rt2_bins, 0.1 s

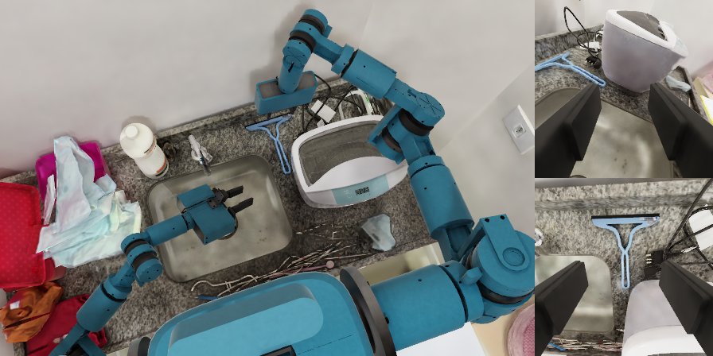R 543 -223 182, 7 7 -100, -1 -100 -7, 60. L 358 -62 151, 20 -92 -35, -91 -31 28, 39. Camera 58 -28 1241, 29 -9 -95, -31 -95 0

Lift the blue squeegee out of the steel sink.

0 130 129 115 126 126 129 62 127 136 120 140 121 138 99
